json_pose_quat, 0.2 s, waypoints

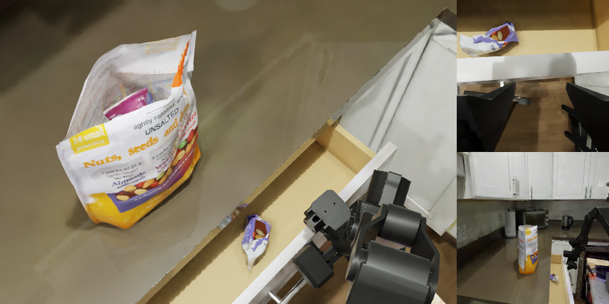R 273 -294 -82, 42 -3 -91, 11 -99 8, 70. Camera 60 66 988, 37 -26 -89, -57 -82 0
{"arm": {"position": [0.273, -0.294, -0.082], "rotation": [0.027, 0.975, 0.060, 0.212], "gripper": 0.070}}

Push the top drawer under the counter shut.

{"arm": {"position": [0.315, -0.285, -0.081], "rotation": [0.047, 0.961, 0.068, 0.266]}}
